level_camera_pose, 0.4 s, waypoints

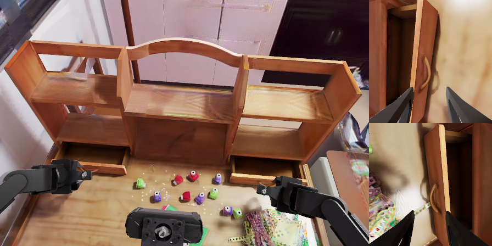R 309 770 342, -15 82 55, 19 -52 83, 43. L -333 770 392, 25 82 52, 7 52 -85, 43. Camera 859, 2 78 62, 100 -2 0
R577693336485582555519448583043 L417692348525582552507552415043

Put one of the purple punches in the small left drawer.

R577693336484581556519447583044 L422692348525582552507552415050
